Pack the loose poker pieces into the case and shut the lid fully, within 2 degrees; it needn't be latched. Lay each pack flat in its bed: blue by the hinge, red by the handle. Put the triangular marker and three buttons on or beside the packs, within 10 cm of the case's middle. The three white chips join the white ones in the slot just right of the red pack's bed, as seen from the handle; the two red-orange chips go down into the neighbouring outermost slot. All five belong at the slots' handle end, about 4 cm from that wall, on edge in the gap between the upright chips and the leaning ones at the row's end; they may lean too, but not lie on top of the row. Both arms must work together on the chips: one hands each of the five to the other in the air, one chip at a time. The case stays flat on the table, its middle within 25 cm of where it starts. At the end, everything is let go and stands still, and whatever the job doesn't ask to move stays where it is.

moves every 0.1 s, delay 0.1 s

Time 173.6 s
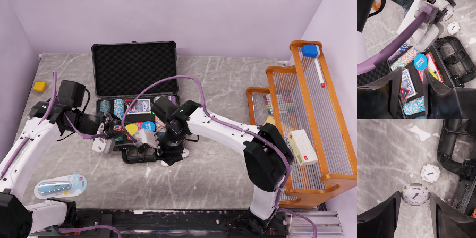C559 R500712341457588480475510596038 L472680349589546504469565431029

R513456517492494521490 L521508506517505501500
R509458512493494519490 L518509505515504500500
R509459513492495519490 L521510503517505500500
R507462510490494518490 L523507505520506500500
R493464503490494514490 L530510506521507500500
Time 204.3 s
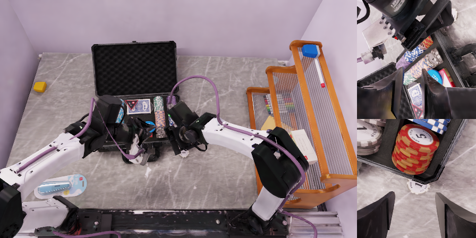C559 R514723358479590537588501547054 L490692354585550516465576446023

R504510499500503497500 L500489486509513498500
R505510498499503497500 L501490485508512498506
R506510497499503497500 L501489486508512498506
R506510497499502497500 L500488485508513498505
R505509498499501497500 L499489485508513498500
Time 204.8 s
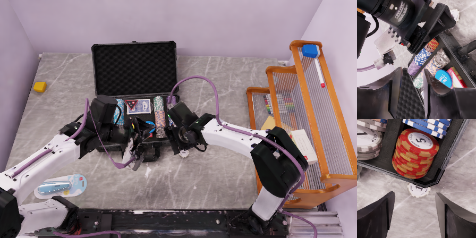C559 R514723358479590539589500546054 L489689352587548512460582460029

R502505499 L500490487506511498500
L501490489504508497500
L502490491503506497500
R499498501 L503490492502505497500
R500498501 L502492492501504498500
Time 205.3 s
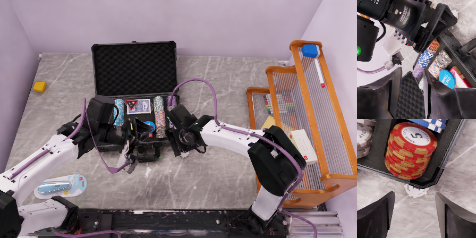C559 R515726357482591538589499545054 L488688351588548508457584467029

R500498501 L502492492500504498500
R499498501 L502493493500503498500
R500498500 L502494496
R499498500 L501496498
R499498500 L501497500
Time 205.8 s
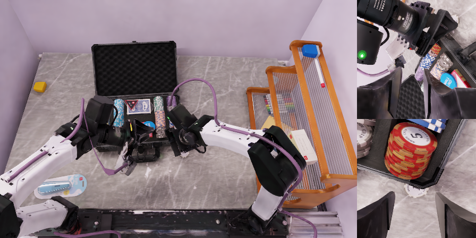C559 R515726357482591538589499545054 L489687348589546506458585469029

R499498500 L501497501
L501497502
L501497502
L501498502
hold
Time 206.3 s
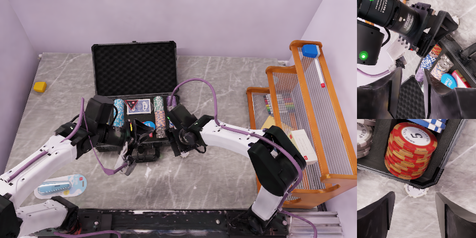C559 R515726357482591538589499545054 L489686348589546505458585469029

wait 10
R500503501
R501507500
R501511500
R501513500
R502517498
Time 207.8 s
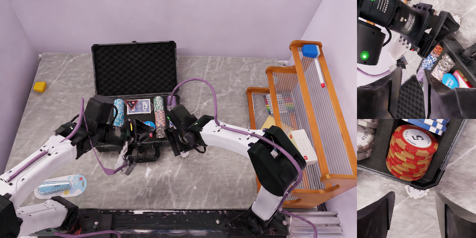C559 R514726358481590539589499545054 L489686349589545505458586469029

R504517497
R504519497
R504520497
R504519497
R504518497497501498500
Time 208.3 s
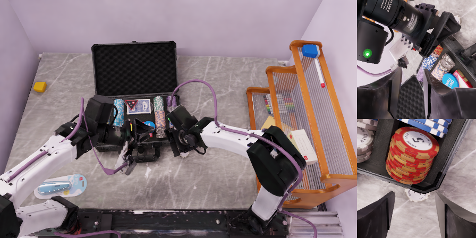C559 R514727358480589540589500545054 L489686349589545505458586469029

R504517497497501498500
R505516496497501498500
R505515496497500498500
R505515496497500498500
R505514496497500498500
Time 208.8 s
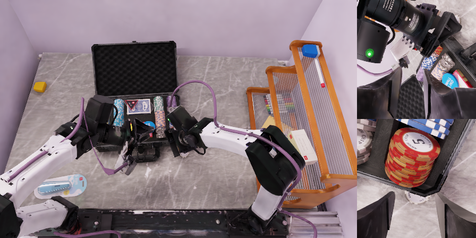C559 R514728358480590540589500545054 L489686349589545506458586469029

R503510497
R501504498
hold
hold
R499500500500500500478
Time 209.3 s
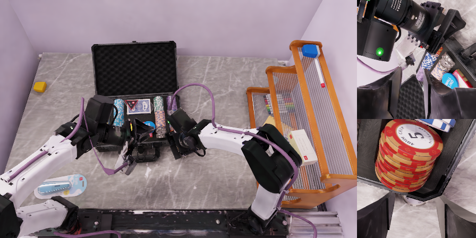C559 R515731357482591538589499545054 L489686349589546506458585469029

R499500500500500500478
R499500500500500500478
R500500500500500500488
R500500500500500500489
R500500500500500500489
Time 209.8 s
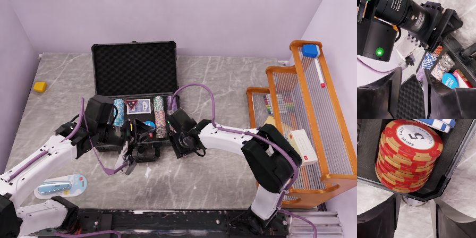C559 R515731357482591538589499545038 L489686349589546506458585469029

R500485499
R500470499
R500469499
R499457501501499502490
R498447502502498503490
R498447501502494505490
R498449500502489506490
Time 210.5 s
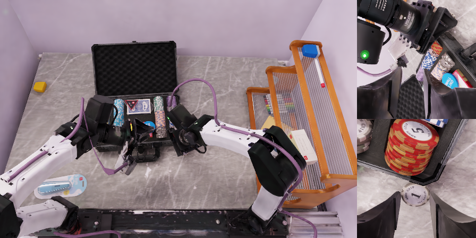C559 R515724357482591536589499546038 L489686349589546506458585469029

R499460498502483507490
R501469498502479508490
R498473498502475510490
R497474498503473512490
R496476497503471512490
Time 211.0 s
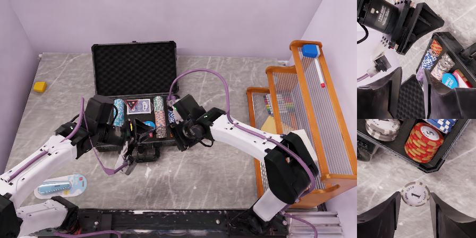C559 R514714357468589532579507561038 L489686349589546506458585469029

R495477495503470513490
R494478495503470513490
R493478494504470514490
R493477493504470514490
R493475493504469515490
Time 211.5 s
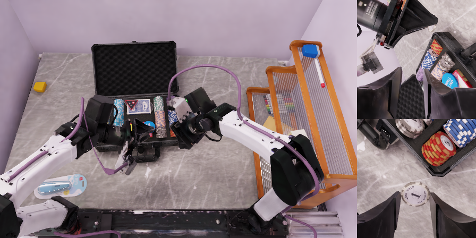C559 R513710356449584520556515582038 L489686349589546506458585469029

R493474492503469515490
R493472493503469515490
R491471494503469515490
R491475493502469515490
R493479491501469514490
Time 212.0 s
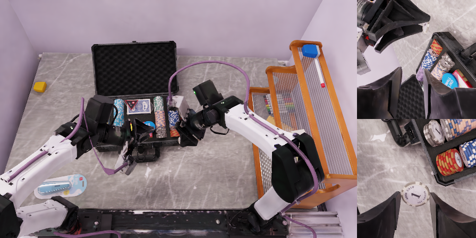C559 R512705356434575503525518595038 L489686349589546506458585469029

R495479489500469515490
R495478488500469515490
R495477488500470516490
R494476486500471515490
R493475485499472515490
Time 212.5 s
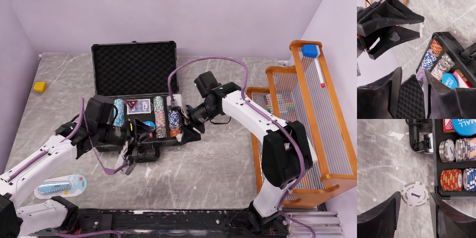C559 R510702356428567483494518598038 L489686349589546506458585469029

R483471484498479512490
R474468484497486510490
R478472484496492507490 L511506501
R484477484496495506490 L521510501
R493484488495497504490 L527514502
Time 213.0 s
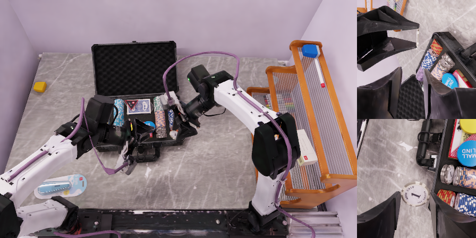C559 R505696356427561469470513595038 L489686349589546506458585469029

R498488490494499503490 L524514503
R499489492495499503490 L517513505
R498488493495499503490 L513512504
R498489494496499503490 L511512503
R499492496498499503490 L509511502
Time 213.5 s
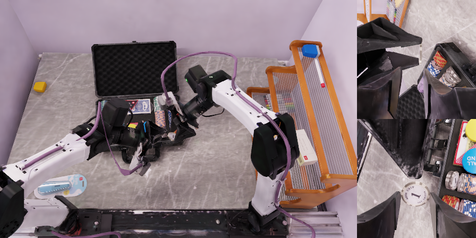C559 R503695353427559466468515593038 L498689349589545504458585470029

R500496497 L507511501
L506511500
L506512499
L505512499
L503511499
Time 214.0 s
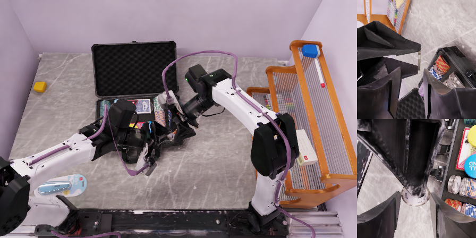C559 R502692352426556463466516593038 L503691350589545505458586470029

L500509499
L499508499
L498508498
L498508498
L498508498
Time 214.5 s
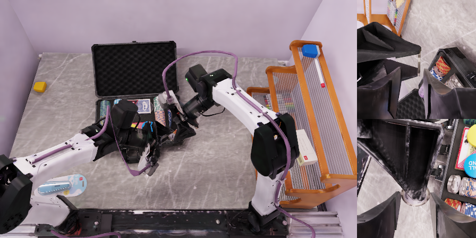C559 R502692352426556463466516593038 L504692350589545506459586470029

L498507498
L499504499
hold
hold
hold
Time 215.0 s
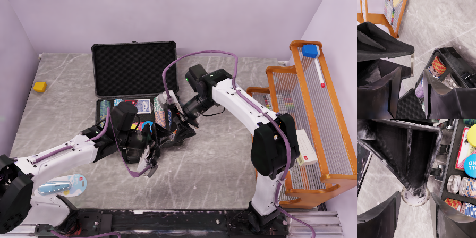C559 R502692352426556463466516593038 L503693350589546506458585469029

hold
hold
L500500500500500500480
L501500500500500500480
L501500500500500500475
L500500500500500500490
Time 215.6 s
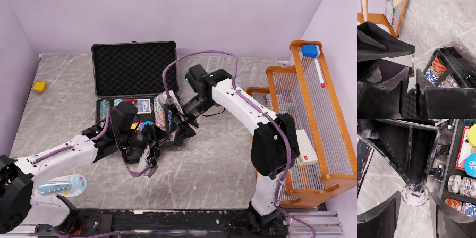C559 R502692352426556463466516593038 L503693350589546506458585469007

R500500500500500500505 L500499500500500500495
L500498500
R500499500500500499517 L500498500
R500499500500500499517 L500498500
R500499500500500500514 L500498500
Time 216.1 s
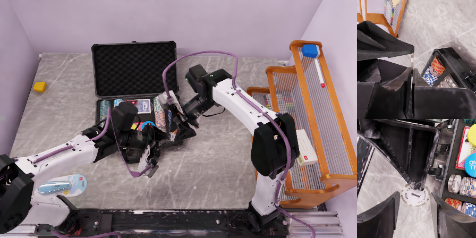C559 R503693352426556463467516593047 L503694350589546506458585468003

hold
R513504502
R526510503501501500500
R534511505501505499500 L498499504495495501498
R535509503501509499500 L497500507489490501498
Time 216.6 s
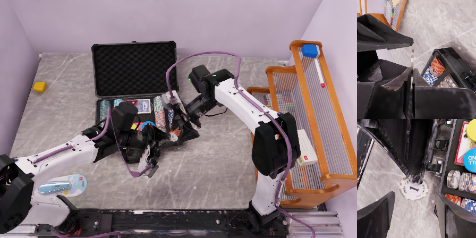C559 R506694353425556465468516593054 L503694350589546506458585468003

R527501503503514499505 L495501510484485502498
R520497505506518500505 L494500513480482502498
R516495510506523500508 L494500514479480502500
R515496514506526499500 L494501515478479503500
R515498518504528499506 L493504513477479503500
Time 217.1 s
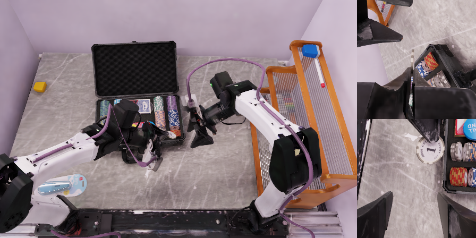C559 R517694352421558481486513598062 L502694353586549512463577449003

R515499519504528499500 L492504514477479503500
R515499520503529499506 L492504514477479503498
R515498521504529499500 L492504513476479503498
R515497521504530499506 L491504514476478503498
R516497522505530499500 L490504514477478503498
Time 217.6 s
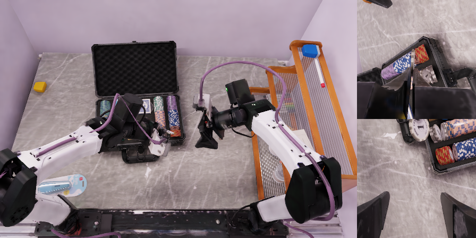C559 R524693354420559509517509598070 L500696356581556517475560424003

R517497522504530500506 L488505514477477503498
R518497522505531500500 L488504515477477504500
R519497522505531500506 L488504515477477504500
R520496522505531500500 L488503515477477503500
R520494523505531500506 L488508513479479503500
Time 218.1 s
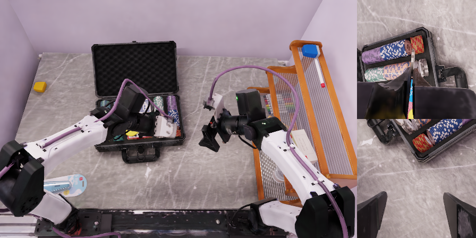C559 R531693356428560536548504588078 L498697361575563520492538408003

R520495523505531500500 L488512512480480503498
R516496521505527500506 L490514510485485502498
R513497518505522500500 L493514508490490501498
R508497516504517500500 L494510508495493501498
R506497515504513501500 L496509507498495500498
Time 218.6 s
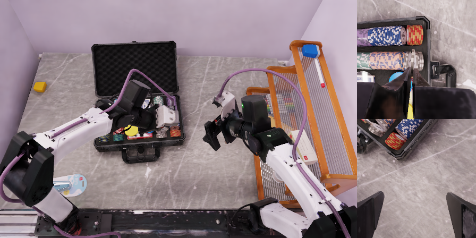C559 R538691359443559557571501571085 L496702363569569520507521402003

R505497514504511501500 L496510508499496500498
R504497513504510501500 L497511508499497500498
R504496512505510501500 L496513508499497500498
R502495512505509501500 L496512507499497500498
R501496511504507501500 L496509506
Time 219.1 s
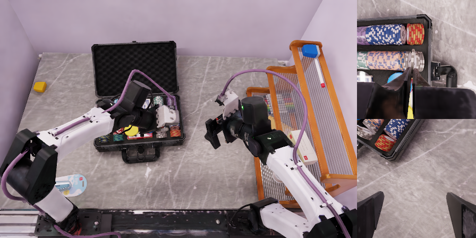C559 R540692360449559563578500563085 L496704364569570520509519402003

R500496511504505501500 L496506506
R499496511504504501500 L497505505
R498496510504503501500 L496505505
R498496510504503501500 L497505504
R498497509503502501500 L498503503
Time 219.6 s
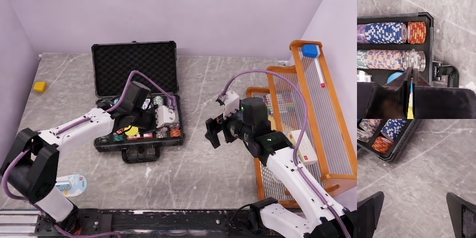C559 R540691361451558565579499561085 L496705365569570521510519402003

R499499507
R499501504
R500502502
hold
hold
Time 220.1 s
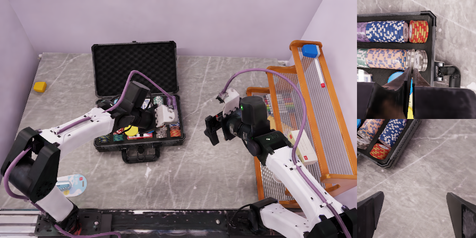C559 R540690363452556568581498559085 L495706366569570521511519402003

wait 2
L499508501
L498515502
L498521503
L500520504
L502514505
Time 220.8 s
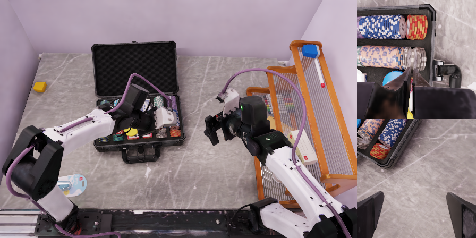C559 R540690363452556567581498559085 L494710366568571521512518402003

L503510504
L503509503
L502510502
L502507501
L502506500
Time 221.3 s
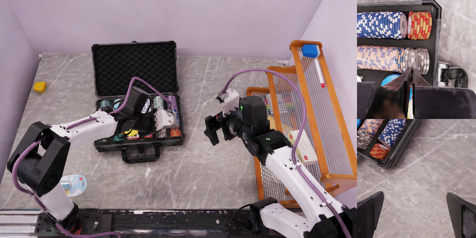C559 R540690363452556567581498559085 L494715368568570522513518403003

L502505500
L502505500
L501506500
L501505500
L501505500
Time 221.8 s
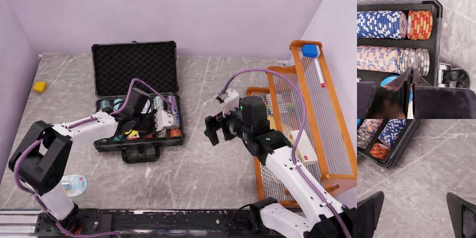C559 R540690363452556567581498559085 L494717368568570522513519403003

L501505500
L501505500
L501504500
L501504500
L501504500
L500503499
L500503499
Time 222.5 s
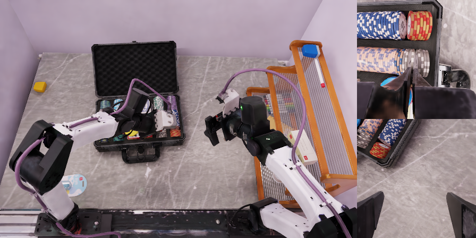C559 R540691363452556567581499559085 L495717368569569522512518402003

L500502499
L500502499
L500504500
L500505500
L500504500500500501514
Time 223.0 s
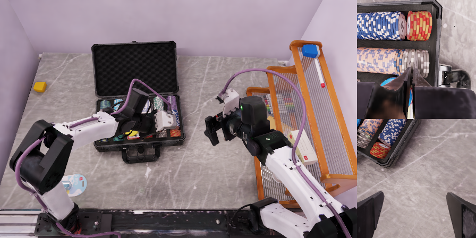C559 R540691363452556567581499559085 L495717368569569522512519402003

L500504500500500501507
L500503499500500501506
L500501501
L497496500
L494492499
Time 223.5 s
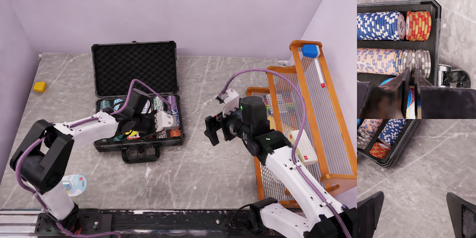C559 R540691363452556567581499559085 L495718368569569521511519402006

L494487498
L493481497
L497475495
L501467494
L501468494
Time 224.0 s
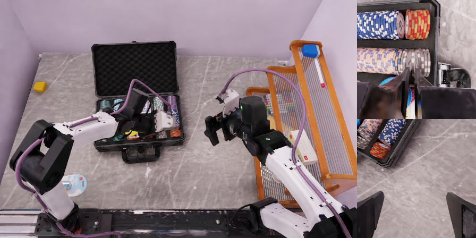C559 R540691363452556567581499559085 L494718368569570521510519402006

L502470495
L502473496
L504475496
L504476498
L505474499502499497500
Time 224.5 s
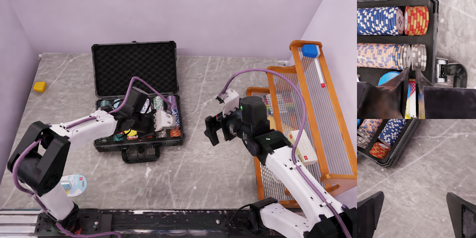C559 R540691363452556567581499559085 L493716367567572520510517402008

L506476501502499497500
L504483501502499498500
L502494500
L499504498
L498506499
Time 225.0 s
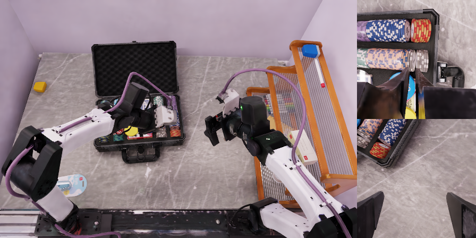C559 R540691363452556567581499559085 L495708367569569522512520403008

L499505499
L499504500
L499504500
L499504499
L499504499
L499504499
L500504500
L500504499
L500504499
L499504500
L500504500
L500503500
L500502500
hold
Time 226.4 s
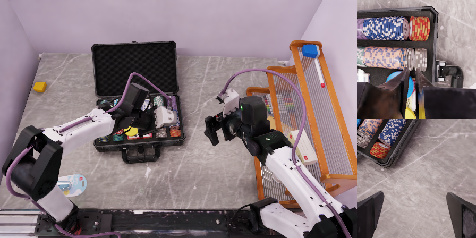C559 R540691363452556567581499559085 L494709367568570522512519403008

hold
hold
L485489506499499497505
L470479511497497494505
L460478517495495491515
L456477519495495488512
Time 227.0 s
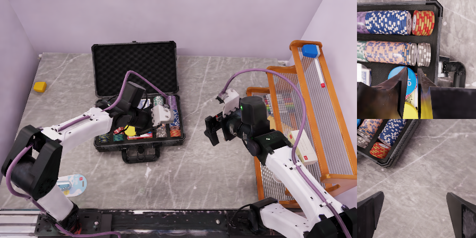C559 R540691363452556567581499559085 L492709368568570522514518402012

L462476517496497485509
L479478508498501487500
L480478508498502487510
L479480510497501486510
L471480515496499485508
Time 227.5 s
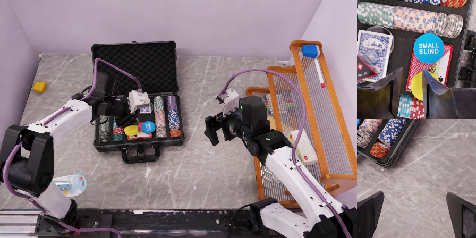C559 R540691363452556567581499559085 L474707376573564525526508404030

L477482514497499488500
L478485513497500488511
L479485512496501486511
L472484516495500484508
L476485514496499487500
